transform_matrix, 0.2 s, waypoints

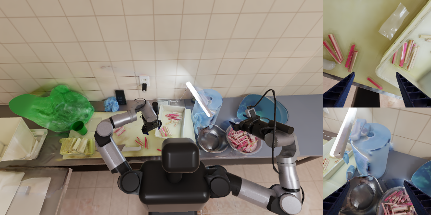R 341 -413 328, 76 31 -58, 38 -92 0, 103. L 366 114 126, 2 -3 -100, 44 -90 4, 80. Camera -128 36 1230, 53 1 -85, -3 -100 -3
right matrix: 0.531 0.383 0.755 0.341 0.223 -0.924 0.312 -0.413 0.817 0.003 -0.576 0.328; gripper: 0.103
left matrix: 0.899 0.438 0.022 0.366 0.439 -0.898 -0.031 0.114 0.006 0.038 -0.999 0.126; gripper: 0.080

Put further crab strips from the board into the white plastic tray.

left matrix: 0.909 0.416 0.010 0.348 0.416 -0.909 -0.024 0.144 -0.001 0.026 -1.000 0.120; gripper: 0.091
